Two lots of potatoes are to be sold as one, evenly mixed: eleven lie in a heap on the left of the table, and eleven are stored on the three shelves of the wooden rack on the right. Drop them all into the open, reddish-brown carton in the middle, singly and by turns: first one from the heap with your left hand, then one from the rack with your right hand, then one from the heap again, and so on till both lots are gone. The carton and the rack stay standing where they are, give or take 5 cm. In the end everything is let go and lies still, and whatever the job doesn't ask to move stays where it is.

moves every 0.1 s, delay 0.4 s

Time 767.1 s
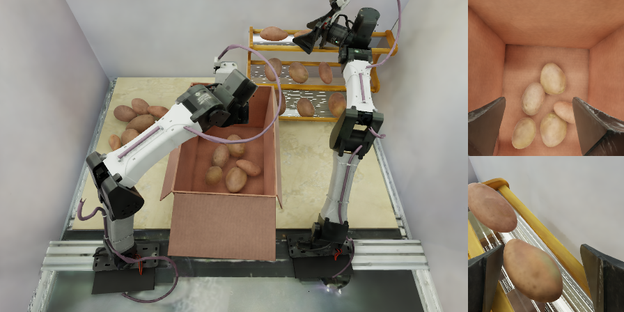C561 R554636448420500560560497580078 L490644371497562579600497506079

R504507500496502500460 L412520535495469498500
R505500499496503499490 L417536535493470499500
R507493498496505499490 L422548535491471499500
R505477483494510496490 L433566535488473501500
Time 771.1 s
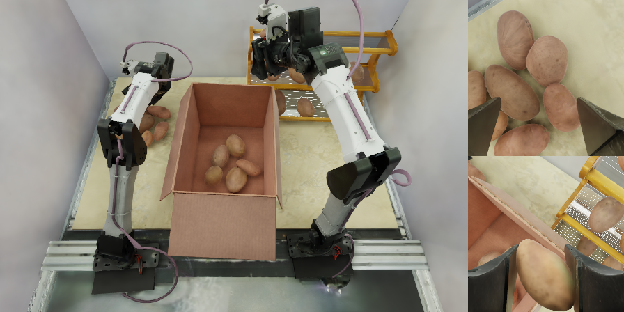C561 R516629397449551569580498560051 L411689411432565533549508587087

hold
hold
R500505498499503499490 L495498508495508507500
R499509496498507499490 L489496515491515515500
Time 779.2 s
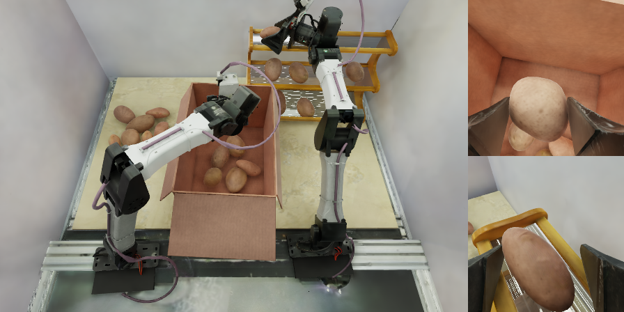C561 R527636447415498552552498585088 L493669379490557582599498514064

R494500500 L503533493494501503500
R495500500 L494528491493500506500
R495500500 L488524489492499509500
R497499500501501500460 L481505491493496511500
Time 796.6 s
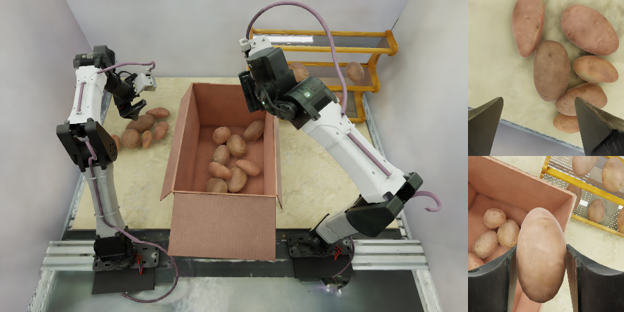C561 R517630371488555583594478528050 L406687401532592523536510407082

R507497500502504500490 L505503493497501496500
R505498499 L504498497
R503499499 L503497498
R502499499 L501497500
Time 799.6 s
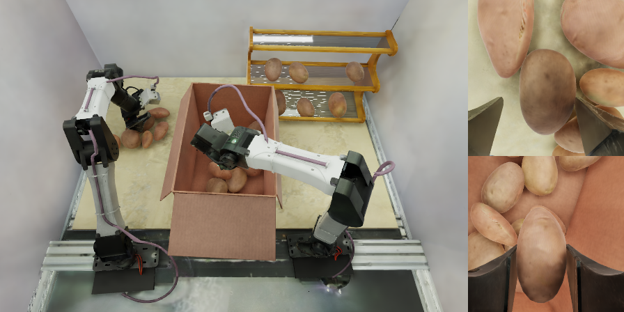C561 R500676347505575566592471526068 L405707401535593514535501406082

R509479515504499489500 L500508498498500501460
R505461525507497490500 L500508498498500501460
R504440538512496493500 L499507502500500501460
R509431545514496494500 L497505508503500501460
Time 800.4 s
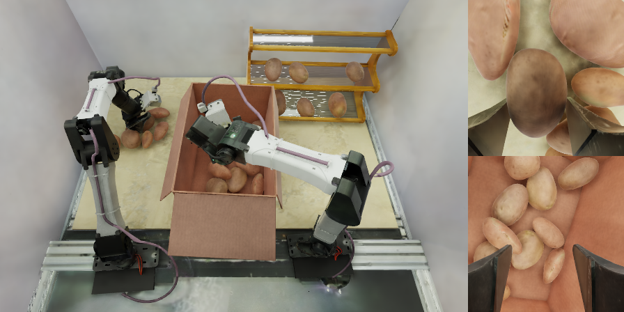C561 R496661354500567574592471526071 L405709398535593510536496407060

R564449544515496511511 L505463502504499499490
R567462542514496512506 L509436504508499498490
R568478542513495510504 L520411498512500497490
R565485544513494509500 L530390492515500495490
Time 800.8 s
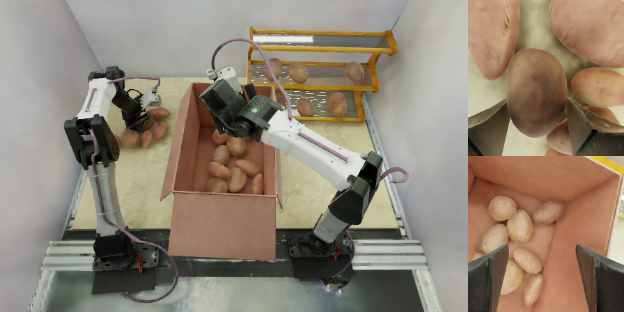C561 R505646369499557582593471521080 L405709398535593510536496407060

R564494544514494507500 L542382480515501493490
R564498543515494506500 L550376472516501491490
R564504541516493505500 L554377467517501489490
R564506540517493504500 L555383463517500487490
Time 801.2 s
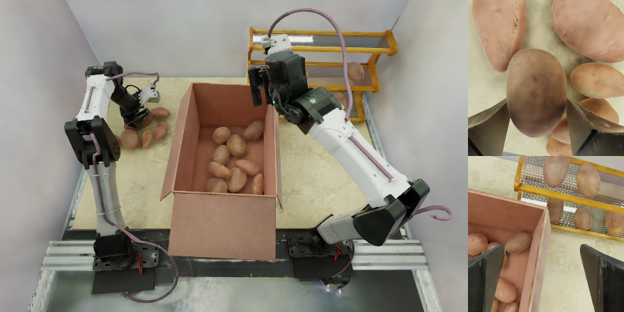C561 R534632384497541591598483511088 L407700399534593512536499407060

R564509539517493503500 L555393458516500487490
R563510539517493502500 L555401454514499487490
R563516542516494502500 L557406452515499488490
R565526542514494502500 L558407452516499488490
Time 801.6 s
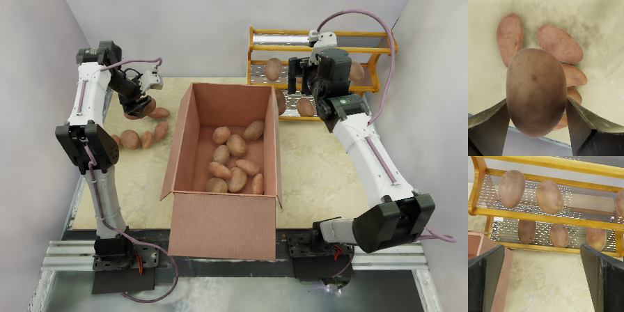C561 R560636396500530595599488504088 L419672393537590523534510406060

R565535540511495502500 L561409453518499488490
R565538538509496502500 L562410454520499489490
R554534535507496503500 L567420455519500490490
R544531532505496503500 L571427456519502490490
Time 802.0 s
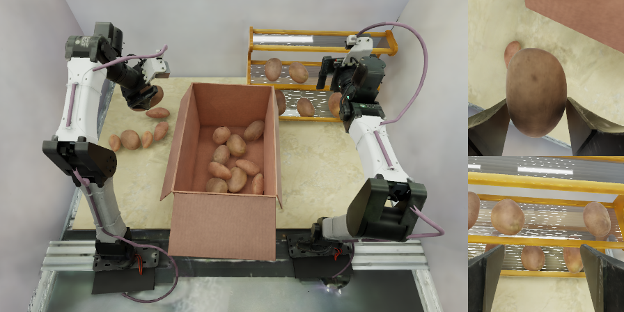C561 R583642407502517599600492499088 L434650382542585533534519408060

R529516526505496502500 L565444460516503491490
R520500522506496501500 L558456467513503492490
R511491514506496500500 L540467480511501493490
R507490509504496500500 L527476490508500494490
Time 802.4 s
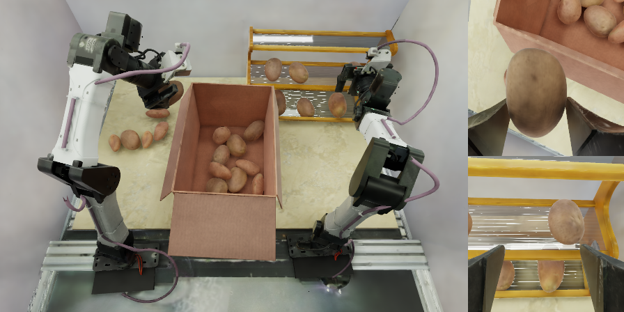C561 R602656416504514599600495497088 L453636371547580537531525408060

R505495506502497500500 L514475499508498493490
R506498504 L507475503509497493490
R506500504 L505475505509498493490
R506500504 L506474504509499492490
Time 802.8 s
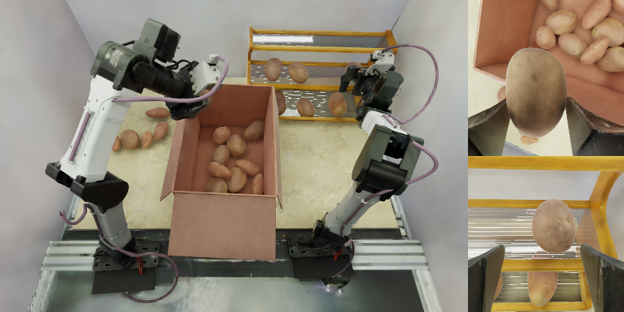C561 R607659421503511599600496498088 L472633360549580535523527407060

R505501503 L506474503509500492490
R503503502 L507474503509500492490
R500503501 L506475502508500493490
L504478500507500494490
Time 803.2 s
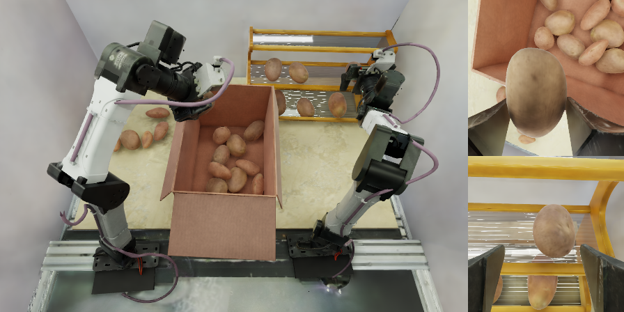C561 R607658422501509600600496499088 L473633360548580536524527407060

L502480498505500495490
L500487498504500497490
L499491497
L499496497
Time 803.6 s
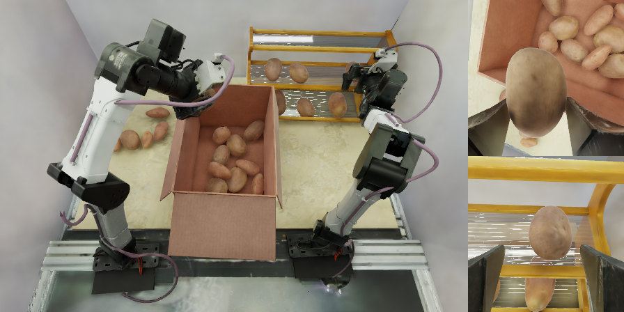C561 R608658422500509600600496500088 L475630361551576540526530408060

L499500498
L500503499
L500504500
L500505500
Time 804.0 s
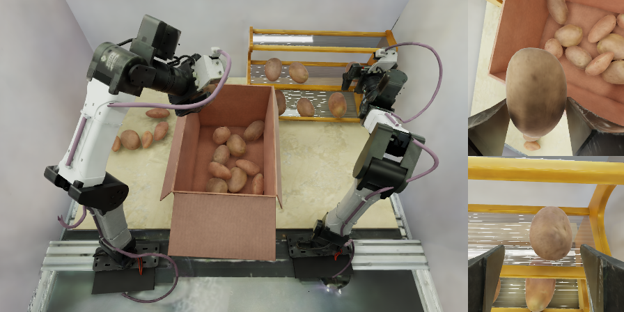C561 R608658422500509600600496500088 L475626361553573543527533410060

L500505500
L500504500
L500503500
hold
hold
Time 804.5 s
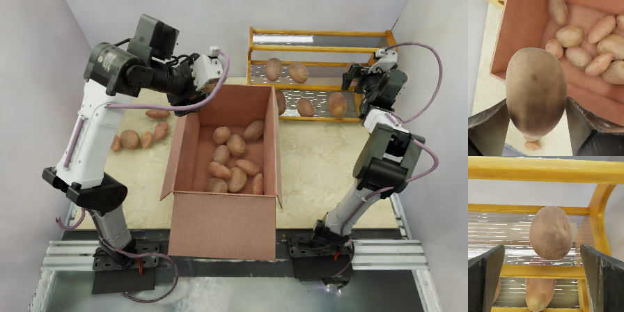C561 R608658422500510600600496500088 L475626361553573543527533410060

hold
hold
hold
R504502504502500503500 L506500502501499498490
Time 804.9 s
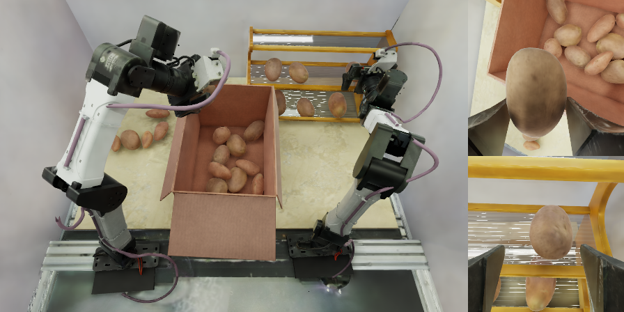C561 R608659422500510600600496500088 L475627361553574542527533409060

R507504508503501505500 L512501505502498497490
R511520518501501507500 L525514499500500498490
R515534526499502508500 L535525494498501499490
R513530533500501506500 L542544484495504501490
R508521535501500503500 L544555480494505502490
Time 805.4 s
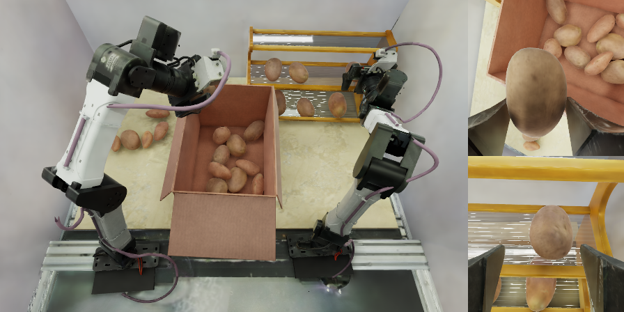C561 R608659423500510600600498500088 L476628361553573542527533409060

R503504529503500500500 L535565478493505502490
R500496523503500499500 L526568479494505502490
R496498513 L513569480494503502490
R496500508 L506568479494503502490
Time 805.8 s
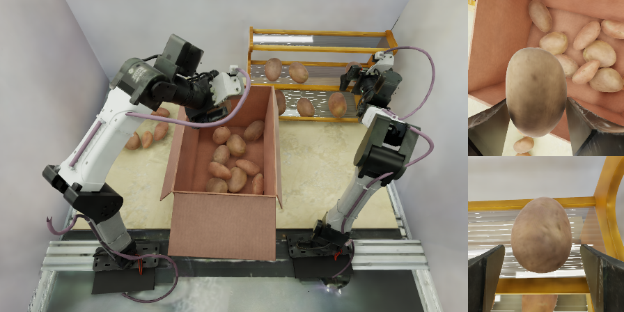C561 R612671432500513599600505499088 L488641354554578533520527406060

R496503503 L501559480494503502490
R496503502 L498551482494503501490
R496503502 L499534487496502500522
R496503502 L499522490496501499522
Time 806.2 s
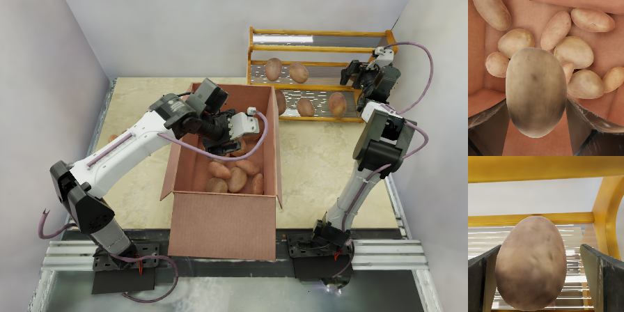C561 R613669437500510600600505499088 L492663346550584522513518403060

R496503502500500500460 L499510492497501500521
R496503502500500500460 L495509490495500503500
R497502501500500500460 L487508488492499508500
R501503500500500500460 L481506486489497511500
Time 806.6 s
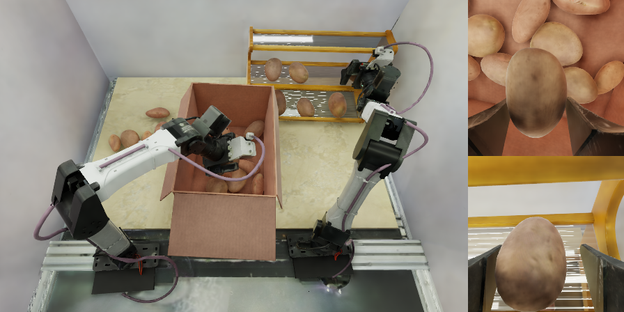C561 R613669437500510600600505499088 L490680340547587517510514401070

R501497501502500499460 L478485491489495511500
R501492502505500498460 L479463500491493510500
R501470500511499495490 L475445511492489506500
R500449497517498492490 L467443516491486505500
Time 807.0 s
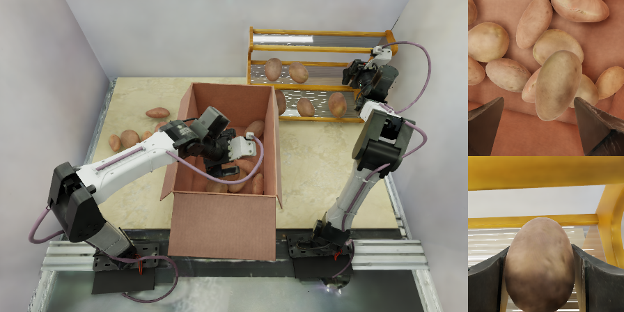C561 R612669438500510600600505499061 L491679340549585518510515402081

R498442481517498491490 L453452520487482503500
R496437465517498490490 L447459521484481501500
R492444448512498491490 L437473524481479498500
R489440440510497490490 L431483528478477495500
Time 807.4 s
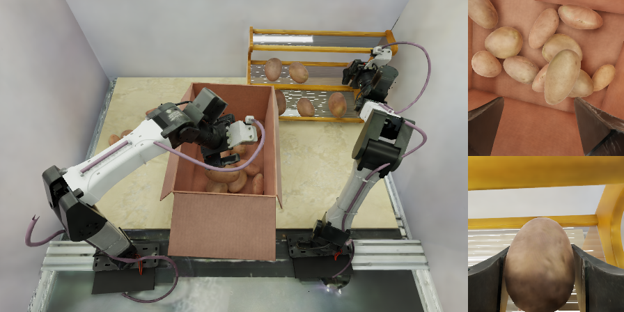C561 R612668438500509600600505499061 L491659343552582523515517403081

R488447433505498491490 L423504535477474494500
R486461428499499492490 L421517542477472493500
R473469426493500493490 L425541542476471494500
R460472427489500493490 L431554544476471494500
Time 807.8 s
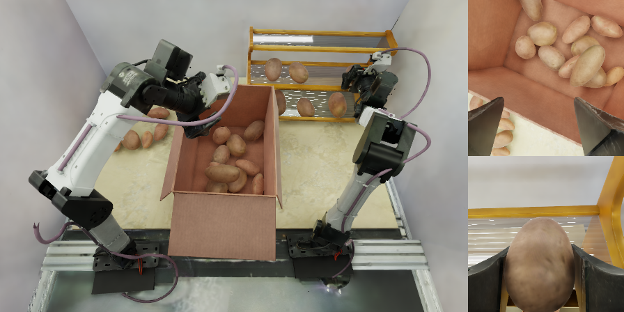C561 R609666428500507600600503500061 L473635357554576536540515410081

R447460439490501492490 L441571540476472495500
R437449451491502491490 L447583541476472496500
R429449463490501491490 L453593539477472497500
R431453468488503492490 L454594541479471499500
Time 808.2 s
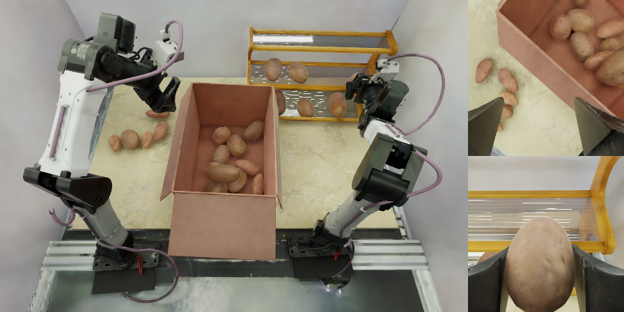C561 R604658407501514599600499499061 L446637372546577545568502427081

R437459476487505491490 L456596536481472502500
R441466479485507491490 L457597533483472504500
R440469480486508490490 L468593522483477506500
R439469481487508490490 L477586514484481507500
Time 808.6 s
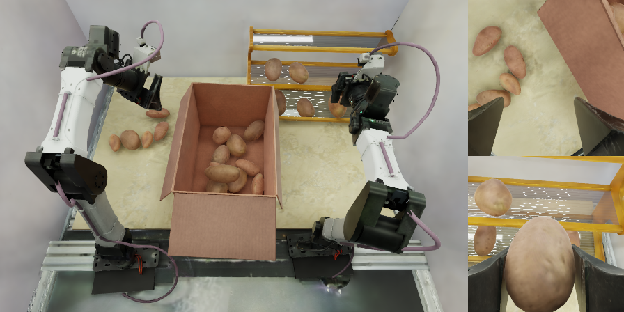C561 R579644396498524597600493504061 L432658383538582542584488448081

R435474484489507490490 L486568506486487506500
R432477484491506491490 L491554499488491505500
R439483486494505492490 L494539495489494504500
R447487488497505493490 L496531492490496503500
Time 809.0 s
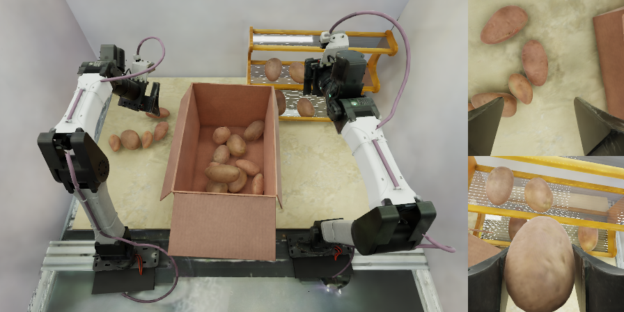C561 R557634392498535594599485507061 L423678391527587541593486467081

R468492491499505495490 L497529490489498502500
R484492494500506497490 L497530488488498502500
R500490496502506500490 L497530487488498502500
R507485498504506501490 L497530487488498501500
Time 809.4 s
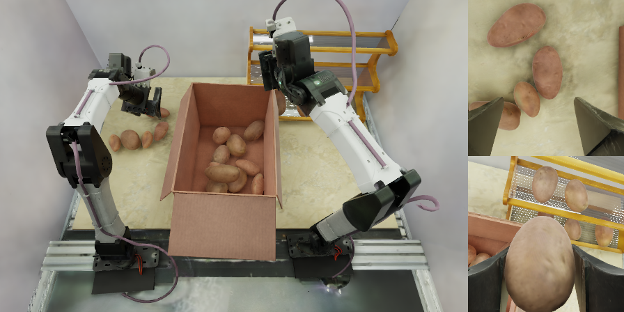C561 R526628389498545589596475514061 L421687395520589541596489475081

R509484498505505502490 L497526487489499501500
R507483498505504502490 L498518487491500501500
R506483498505503503490 L499508489494500501500
R505483498505503503490 L499501493
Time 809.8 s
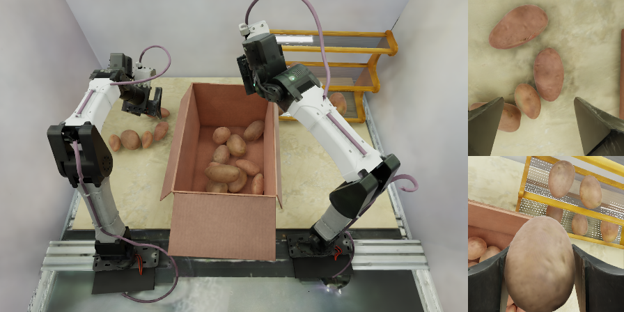C561 R520631387502548587595471514061 L421689395519590539597490476081

R504484499505502503490 L500499497
R504485498505502503490
R503488498504501502490
R502489498503500502490 L500498501
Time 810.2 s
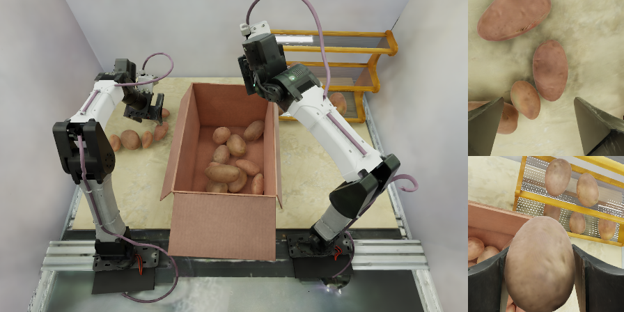C561 R521630387504548588595471512061 L420694392518593532597489478081

R501490498503500502490 L500498501
R500493500 L500498502
R499496501 L500498501
R498500501 L500498501
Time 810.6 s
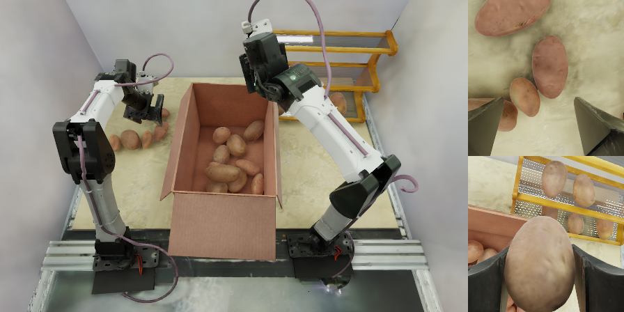C561 R522629387505546589595471510061 L420694391518593531597488478081

R498502501 L500498501
R498502501 L500498501
R499502501 L500498501
R499503501 L500498501
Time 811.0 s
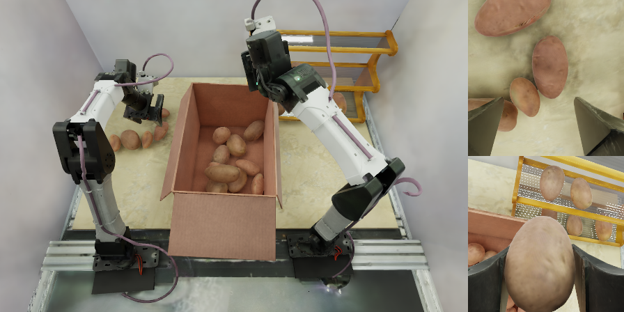C561 R522626387504544590596473509061 L420694391518593531597488478081

R499503501 L500498501
R500502501
R500502501 L500498501
R500502501
R499502501
R498506500500502500490 L496505498496497505500
R496510499500505500490 L492511496491494510500
R485524496498506500490 L507522508492496513500
R475539493496506498490 L524533521494499514500
R464561491493505496490 L526543515494501511500
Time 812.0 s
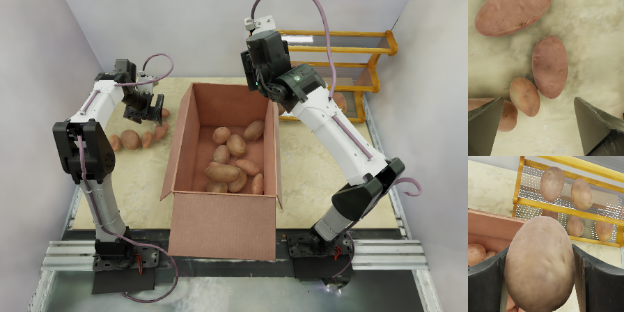C561 R522626387504544590596473509061 L420694391518593531597489478081

R457581491490504494490 L518547502493501508500
R461593490488505493490 L502536494494498506500
R467595489489505494490 L492527495496497504500
R482593487490506494490 L490520498497496503500
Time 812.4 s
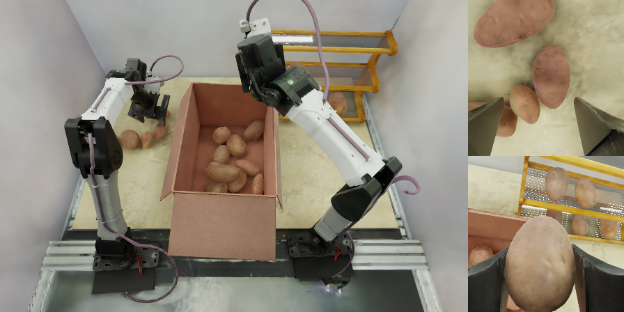C561 R517628385505542590597475506061 L424699395509596527598497478081

R493590485491506494490 L491516500498497502500
R503578486492506493490 L492513501498497502500
R508569487492505493490 L493513500498497502500
R510552490494504493522 L493513499497497501500
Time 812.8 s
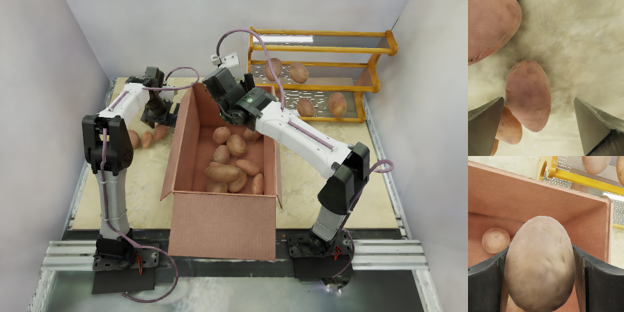C561 R501655380508553584595470510061 L429708393505597522597501475081

R511541491495504494522 L493513499497497501500
R511529492496503493521 L494512498497497501460
R512526491495502492500 L494508499498498501460
R514519492495500489500 L496502500500499501460
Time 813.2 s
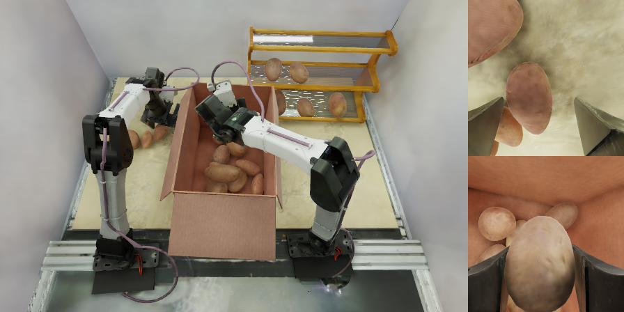C561 R501673377512558580594468509061 L429708394505597523597501475081

R514513494495499488500 L501501499499500499460
R509492503498497489500 L501501496498501500460
R503470513501495491500 L501501493497501500460
R502444524505492497500 L503491491496501498490
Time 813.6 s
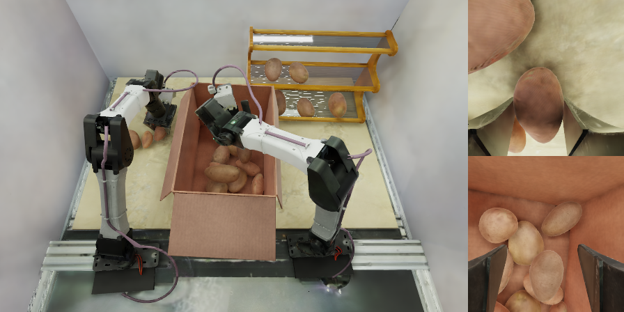C561 R500674377512557581595470507082 L427712394503598521598502478050

R507433531507491500500 L506480488495501497490
R524436534508490504500 L500466488494497492490
R536435536509488509500 L495453492495494487490
R553441536511488514500 L490422500503491483490
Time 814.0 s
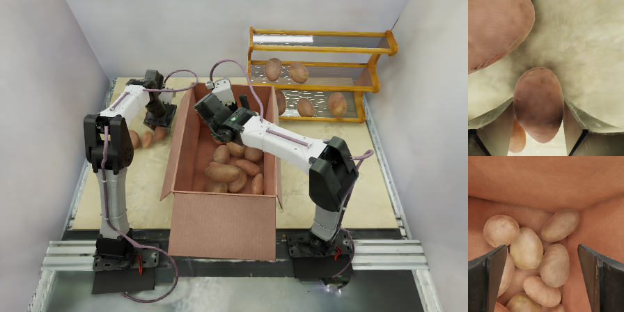C561 R497663381507551586596472509082 L427712394503598521598502478050

R562448536512487517500 L484400501509489482490
R570467536513487516506 L495392491512490483490
R572487536512487515506 L509385483514493484490
R572506538514488511505 L526382473516496486490
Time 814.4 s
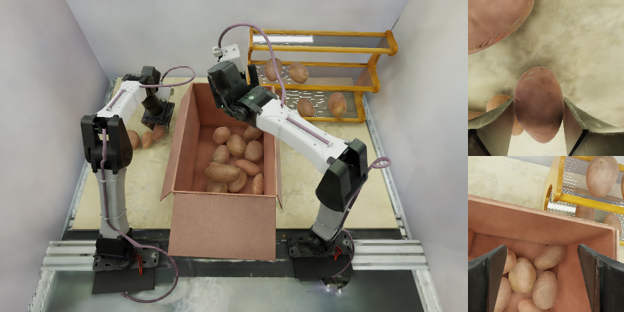C561 R506641393498540592598481510082 L425703393509598517598494483050

R572512539517489509500 L539381471519499487490
R565538535515491504500 L545388467520500489490
R558557531513492501500 L550394465520500490490
R536575526506492498500 L551399466522499490490
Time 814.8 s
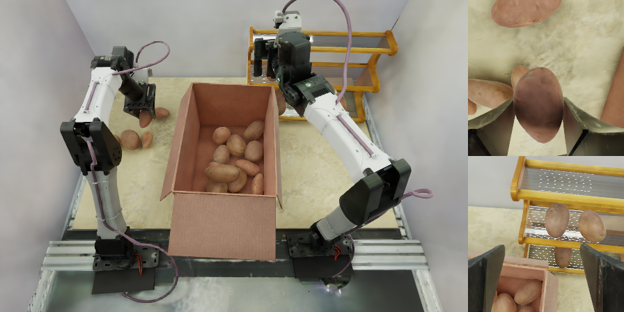C561 R535627406493521597600499508088 L420679392517595528599484494050

R520587525500492497500 L550401468524497491490
R506578519497492497500 L551406467526495492490
R502563511496493497500 L552408468528494493490
R500539504497495498500 L560421467526495494490
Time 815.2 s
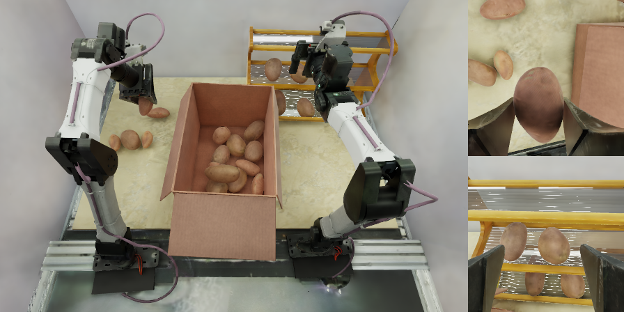C561 R560638416494507600600504506088 L432653385522588543598479492050

R502525500497496498500 L565431470525497493490
R502524498496497498500 L563456478518499495490
R502529497494497498500 L557475484513499497490
R503531496493497498500 L540488494509498498490
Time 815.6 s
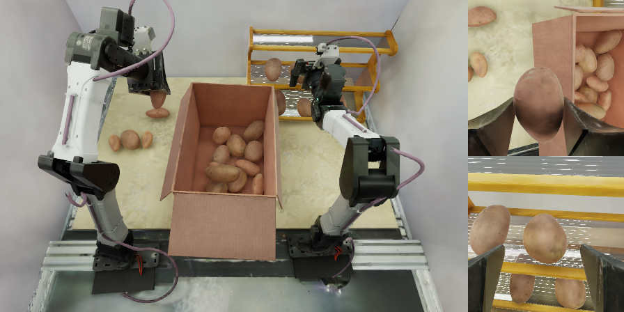C561 R560654422490507599599503510088 L450634376524578557597477490050

R503533496492497498500 L529497502507498499490
R502531496492497498500 L516498508506497499490
R501525498493498499500 L509497510505498499490
R499514498496499500500 L507490508506499498490
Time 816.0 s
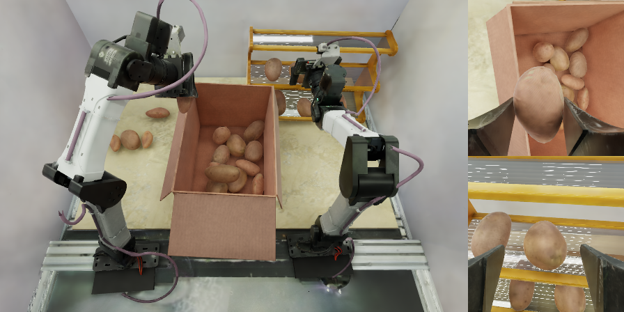C561 R560652422489504599599502511088 L470629367527574562596478484050

R499507498 L507485506507499497490
R500503499 L506482504508500496490
L506481504508500496490
L505481503507500496490
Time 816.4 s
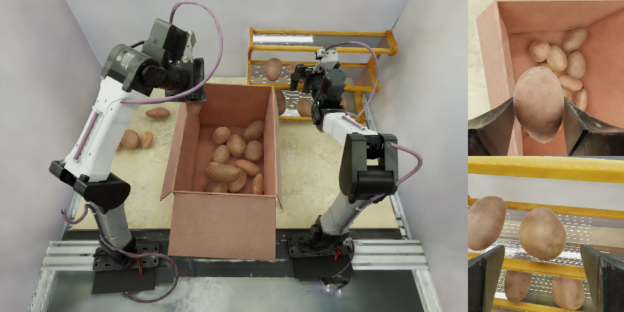C561 R561659422487510599599501513088 L472633368524575561597480486050

L503484501506500497490
L501486500505500497490
L500491499503500498490
R500498500 L498493497
